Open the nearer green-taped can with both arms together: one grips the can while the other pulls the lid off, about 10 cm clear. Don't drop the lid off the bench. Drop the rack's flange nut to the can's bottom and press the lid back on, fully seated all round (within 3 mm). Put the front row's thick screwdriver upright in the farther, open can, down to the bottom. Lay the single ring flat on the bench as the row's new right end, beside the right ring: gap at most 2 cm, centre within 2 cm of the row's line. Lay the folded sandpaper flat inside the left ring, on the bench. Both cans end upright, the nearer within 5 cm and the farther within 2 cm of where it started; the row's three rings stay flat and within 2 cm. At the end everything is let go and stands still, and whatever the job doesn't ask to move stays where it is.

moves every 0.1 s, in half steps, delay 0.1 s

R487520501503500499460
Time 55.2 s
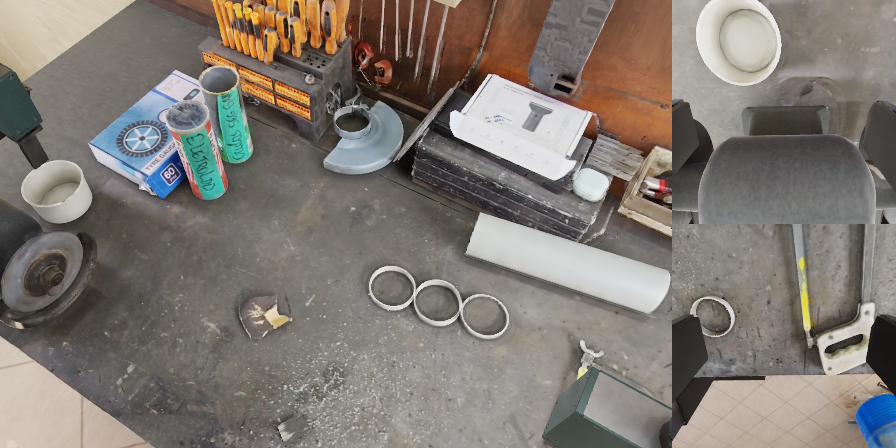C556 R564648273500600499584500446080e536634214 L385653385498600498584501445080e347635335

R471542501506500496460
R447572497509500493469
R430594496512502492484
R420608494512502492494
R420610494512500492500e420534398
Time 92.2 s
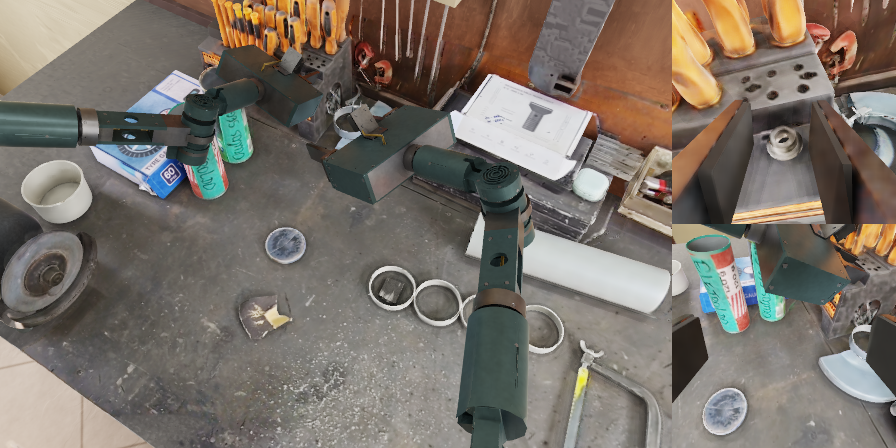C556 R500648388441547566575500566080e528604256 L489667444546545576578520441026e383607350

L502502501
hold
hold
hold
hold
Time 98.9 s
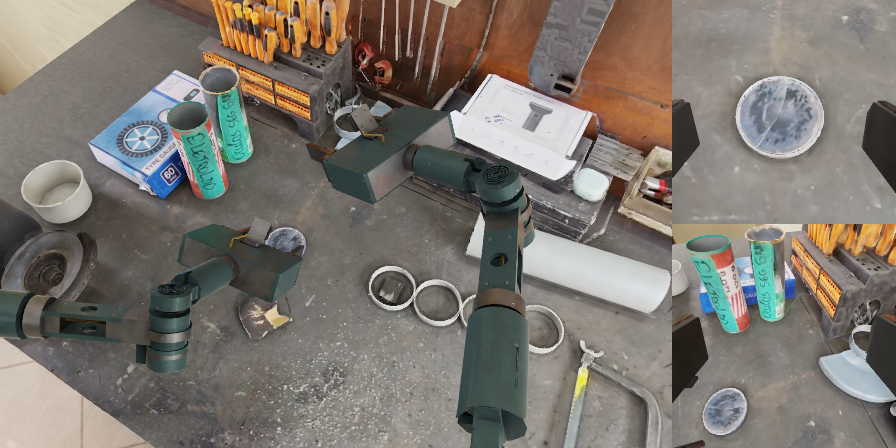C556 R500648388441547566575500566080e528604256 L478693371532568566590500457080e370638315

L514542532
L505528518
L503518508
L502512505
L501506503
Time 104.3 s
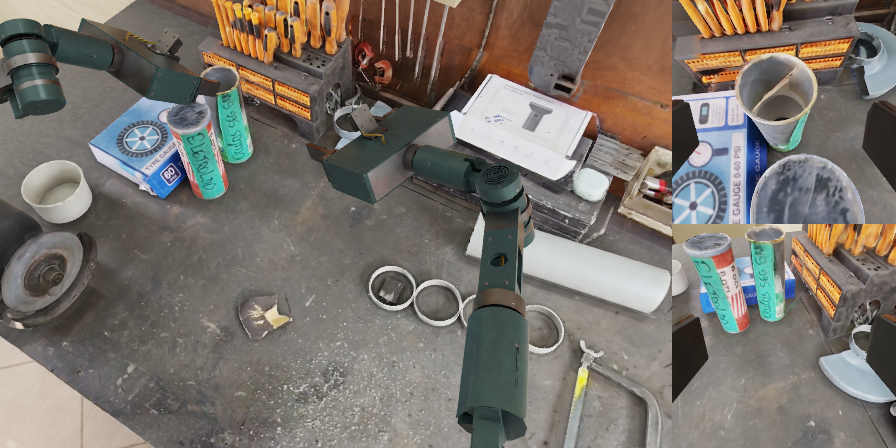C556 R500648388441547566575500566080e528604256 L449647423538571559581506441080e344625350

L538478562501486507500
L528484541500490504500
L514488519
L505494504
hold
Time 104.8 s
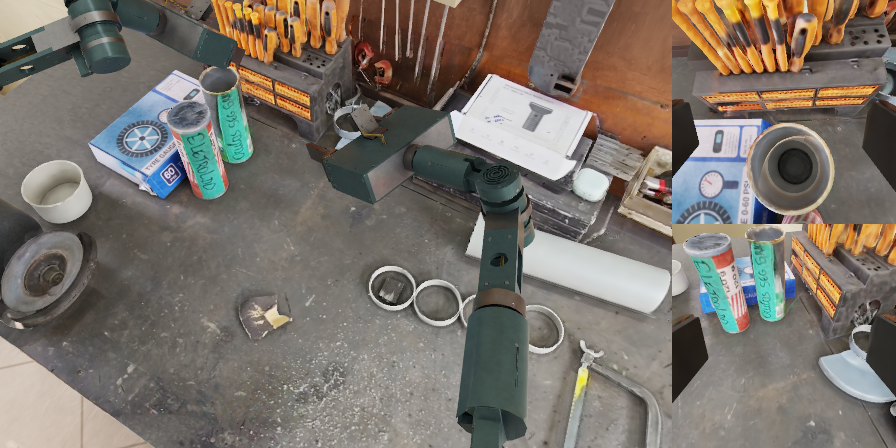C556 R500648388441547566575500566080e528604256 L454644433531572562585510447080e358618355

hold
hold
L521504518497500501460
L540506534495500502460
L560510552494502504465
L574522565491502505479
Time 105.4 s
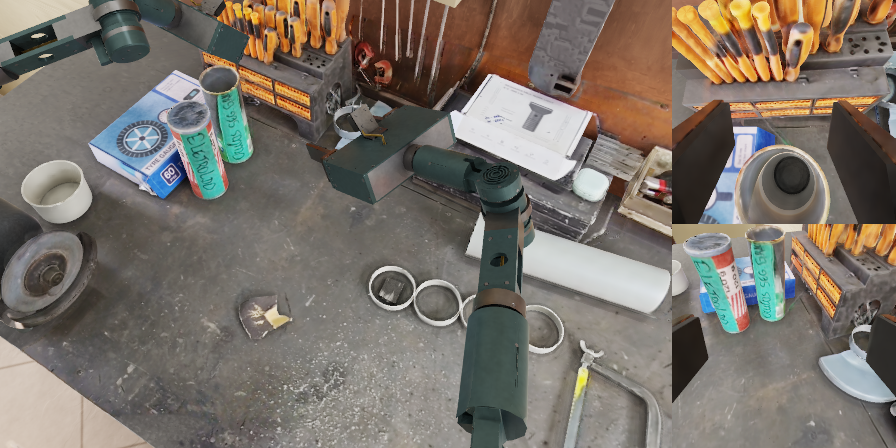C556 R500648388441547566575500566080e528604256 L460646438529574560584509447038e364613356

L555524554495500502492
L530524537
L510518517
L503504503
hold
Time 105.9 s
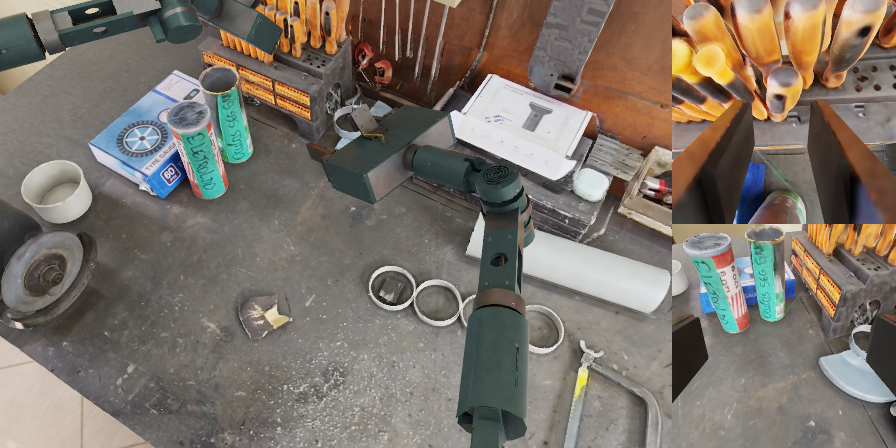C556 R500648388441547566575500566080e528604256 L469652448528577558584509447025e377601358

hold
hold
L503510508
L507518514
L506520516
L508520517
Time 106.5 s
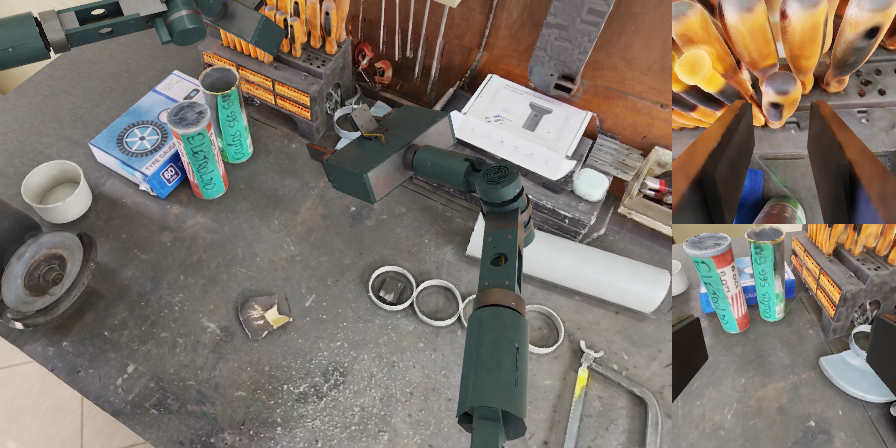C556 R500648388441547566575500566080e528604256 L470654450529576558584509446025e379599358

L507518514
L508514512
L504508506
hold
hold
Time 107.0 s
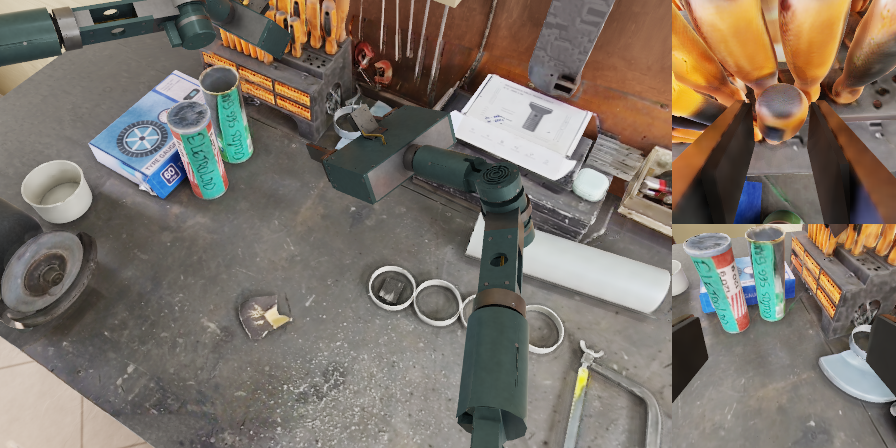C556 R500648388441547566575500566080e528604256 L472658453529576558584509446025e383595358

hold
hold
L500500500500500500484
L500500500500500500484
L500500500500500500493
L500500500500500500494
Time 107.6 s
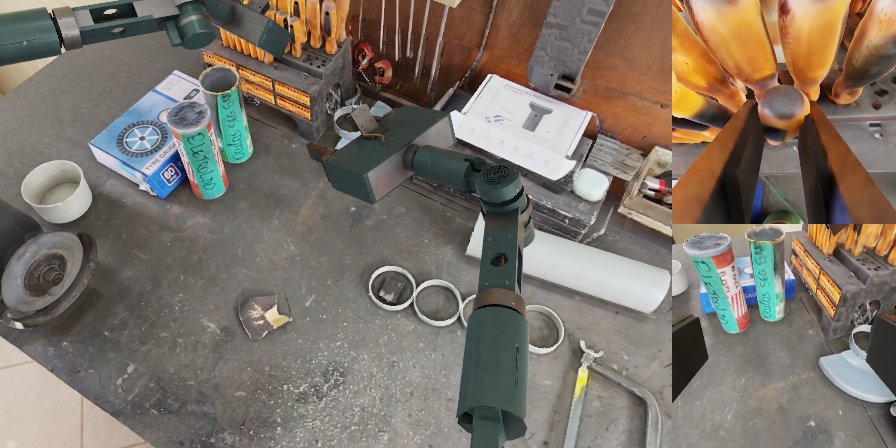C556 R500648388441547566575500566080e528604256 L472658453529576558584509446016e383595358

L500480500500500500494
L500458500
L502440501
L502430501e489478519
L502424501e489474519
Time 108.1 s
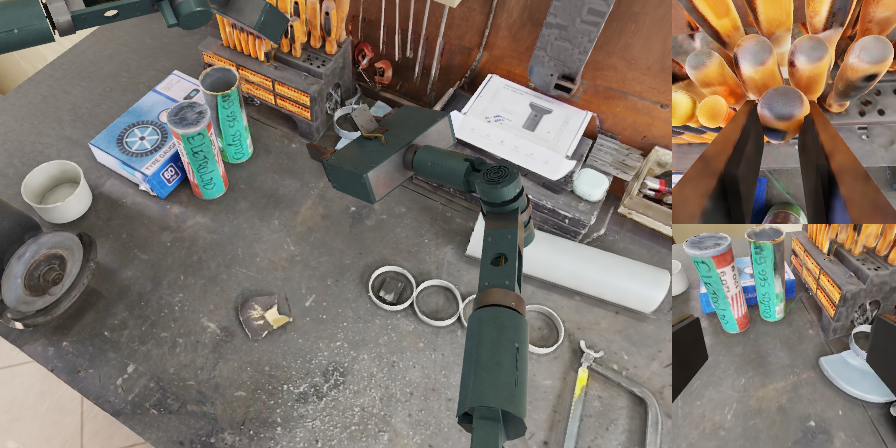C556 R500648388441547566575500566080e528604256 L471647453528577557584509447016e382593360

L500422504
L501422503
L502414501
L491428490
L485444478499500502490
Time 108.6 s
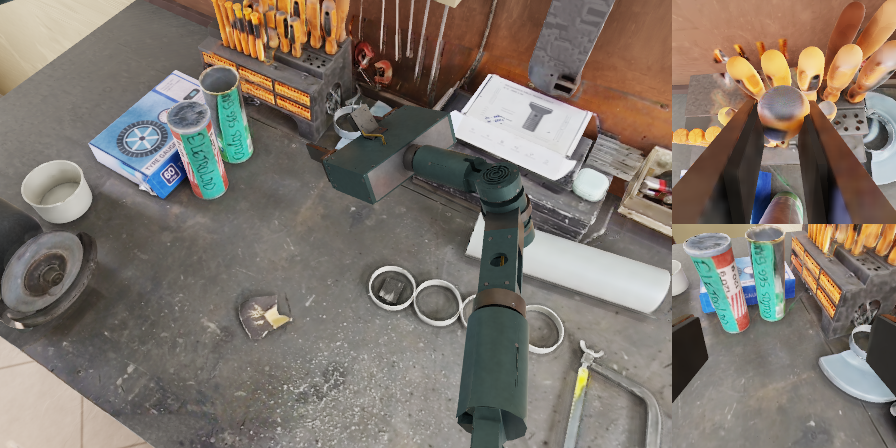C556 R500648388441547566575500566080e528604256 L472625451529576558584509446016e379589363

L464472452497500503490
L452486429495500502490
L448500419495500502490
L443508419495502502490
L456510440
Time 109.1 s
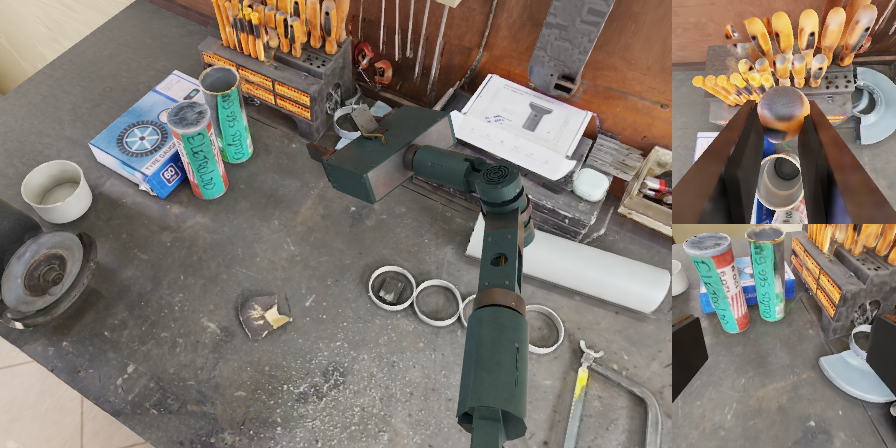C556 R500648388441547566575500566080e528604256 L459622433527580554584509446016e370598364

L473506462497500501490
L488502482
L497500497
hold
hold
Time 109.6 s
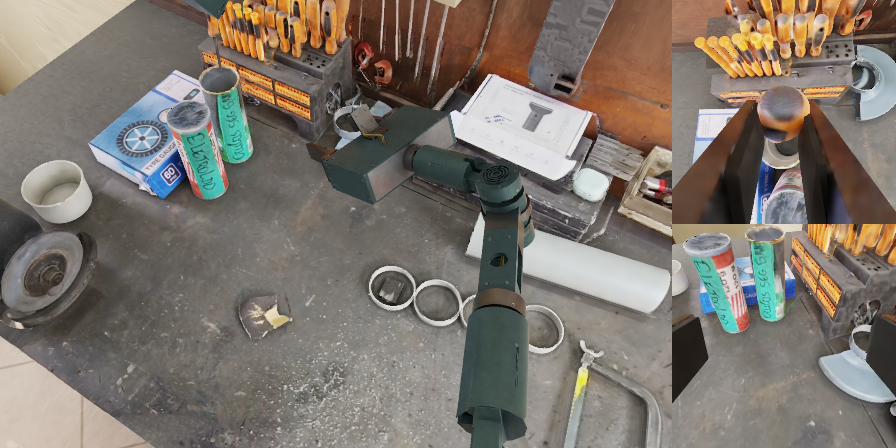C556 R500648388441547566575500566080e528604256 L456623429526581553584508446016e365604363

hold
L497526501497500501490
L497552501493500501490
L495582502489500500490
L492600503487500499490
L488612503487498501490
L489608504487498501490
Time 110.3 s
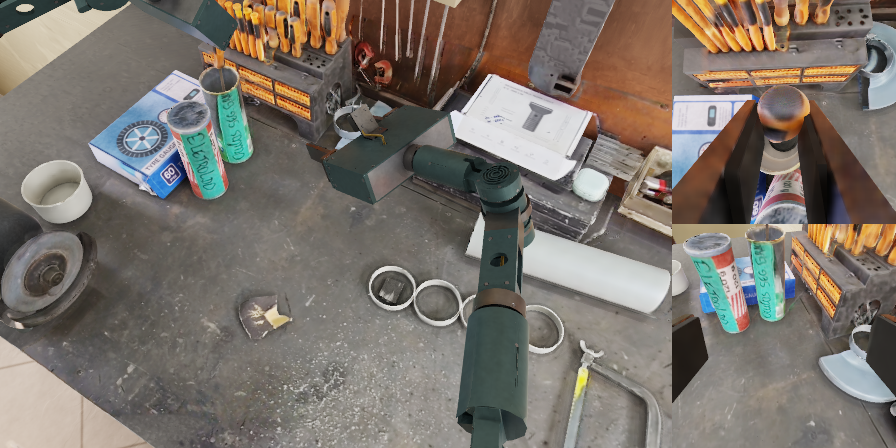C556 R500648388441547566575500566080e528604256 L455642429526584547584504446016e363609360

L495596502491500501490
L498580504
L499566502
L499554502
L500528500
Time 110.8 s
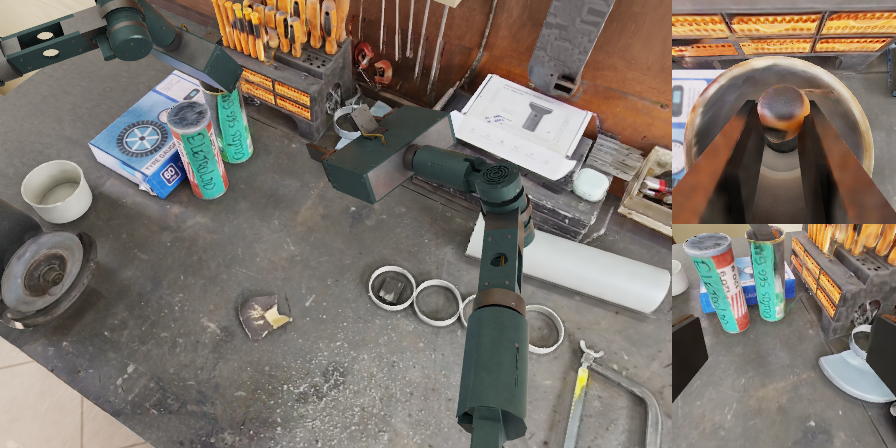C556 R500648388441547566575500566080e528604256 L454665431526587542584501446016e361614357

L500508500
hold
hold
L500498500498500499514
L500498500498500499505
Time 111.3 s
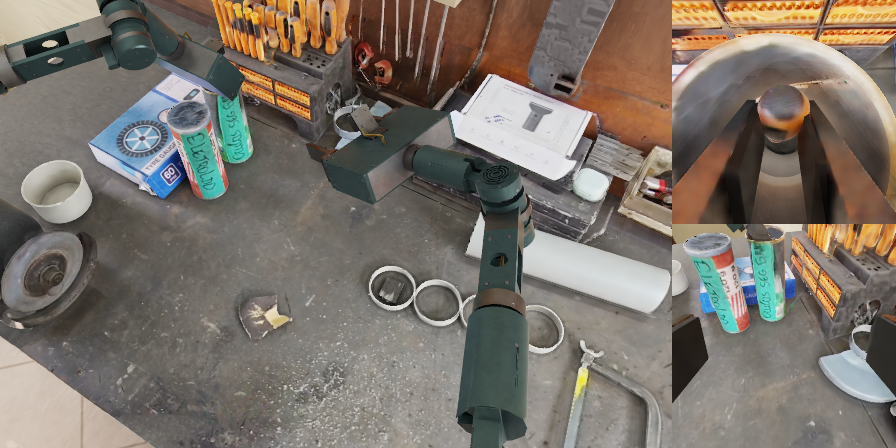C556 R500648388441547566575500566080e528604256 L454666431526587542584501446023e361614357

hold
hold
L496478494
L492456488
L494428484
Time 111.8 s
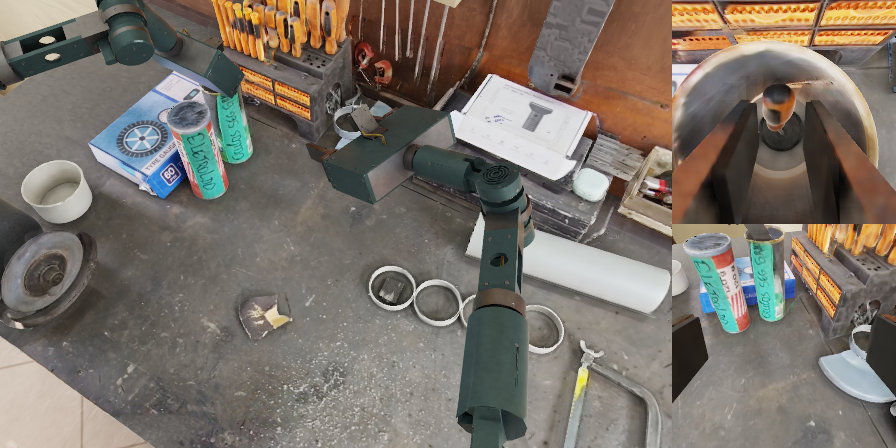C556 R500648388441547566575500566080e528604256 L453661429526587541584501446021e361613357

L490408483
L494422489
L498442495
L499470497
L500494500
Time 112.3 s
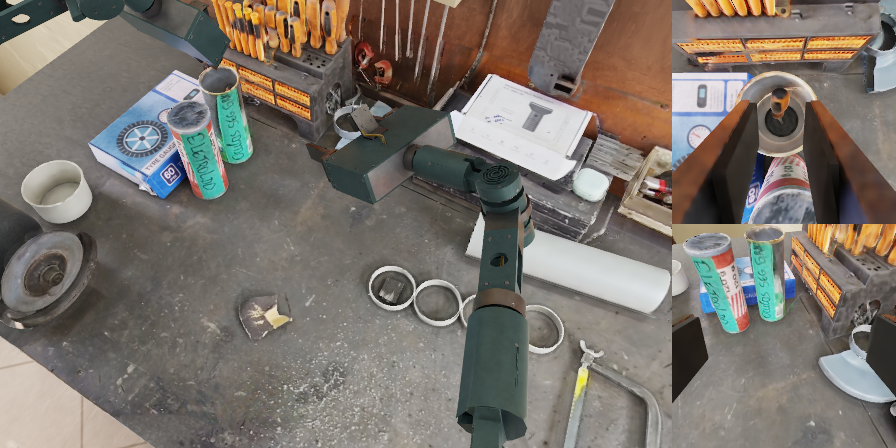C556 R500648388441547566575500566080e528604256 L452645426526587542584501446021e360611360

hold
hold
hold
hold
hold
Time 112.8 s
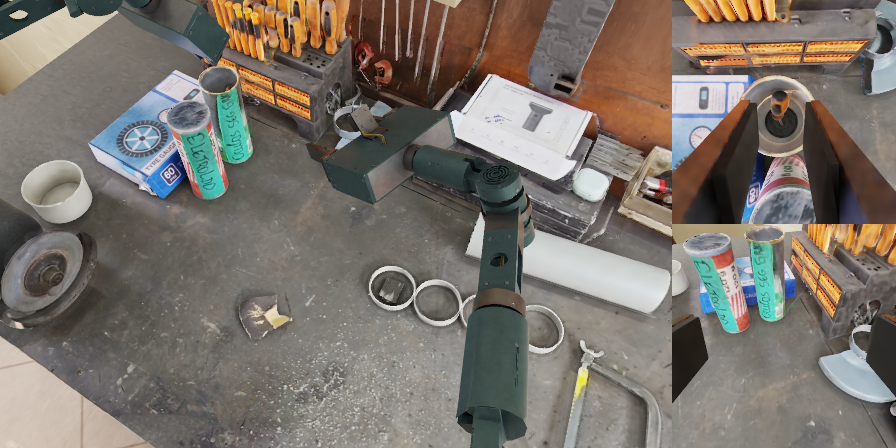C556 R500648388441547566575500566080e528604256 L452644427527587542584500446021e361611360

hold
hold
hold
hold
hold
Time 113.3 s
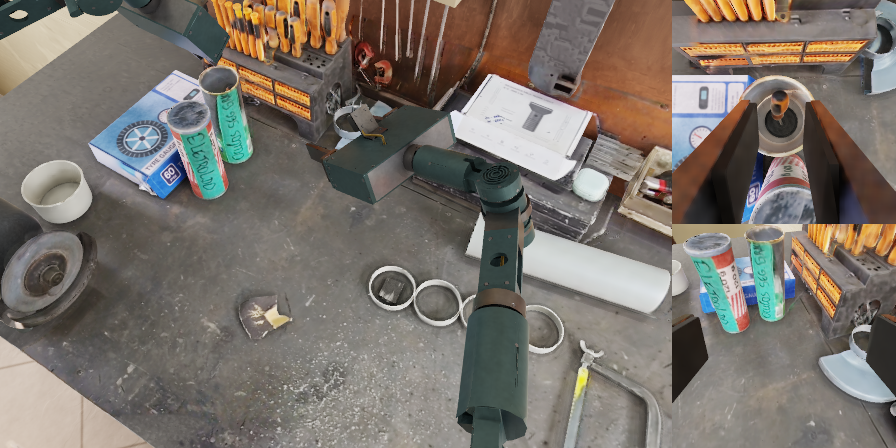C556 R500648388441547566575500566080e528604256 L452644427527587542584500446021e361611360

hold
hold
hold
hold
hold
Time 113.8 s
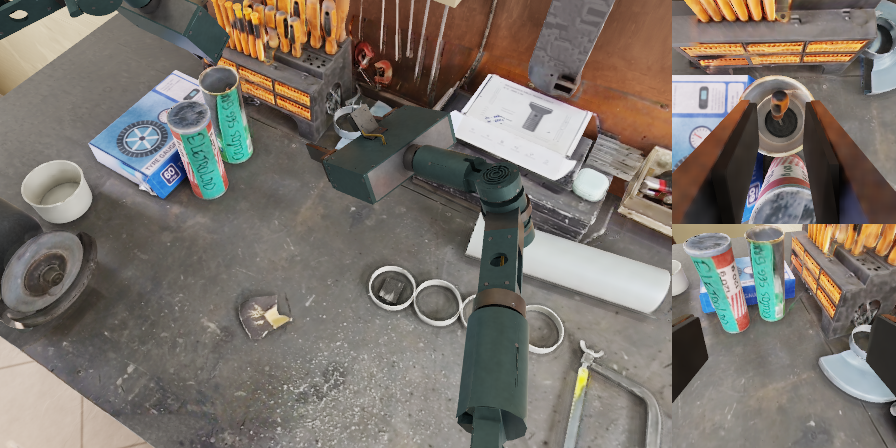C556 R500648388441547566575500566080e528604256 L452644427527587542584500446021e361611360

done
